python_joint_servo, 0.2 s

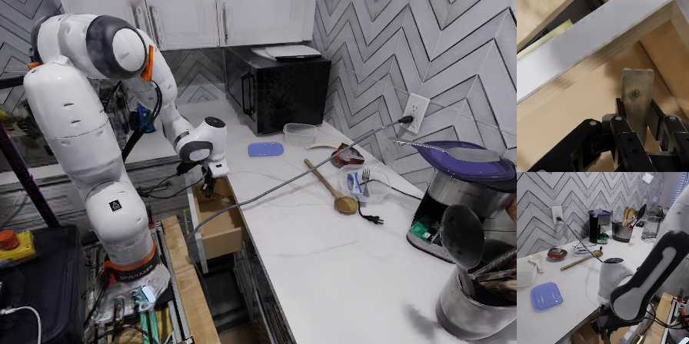R joints 12 -2 28 -158 35 156 49, 283 261 -90, -13 20 -97, 66 75 7, 26. Camera 112 -558 582, 36 74 -57, 90 -44 -1
arm.servo_j([0.215, -0.037, 0.490, -2.762, 0.603, 2.721, 0.854])
arm.gripper.move(0.026)

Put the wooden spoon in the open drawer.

arm.servo_j([0.222, 0.074, 0.474, -2.790, 0.400, 2.890, 0.972])
arm.gripper.move(0.000)
